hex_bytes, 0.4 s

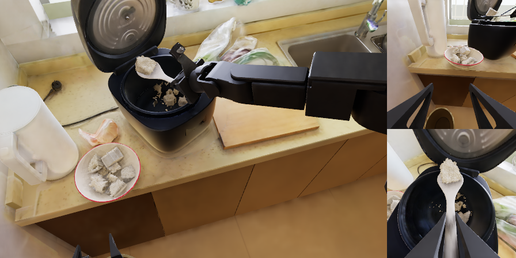R -48 558 529, -65 59 49, 56 -7 83, 16. L -227 683 138, -33 24 91, 94 0 34, 70. Camera 773, 0 83 56, 100 0 0

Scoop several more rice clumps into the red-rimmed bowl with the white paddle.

7913AF6A78C1866760FFF8008008008008008004BB
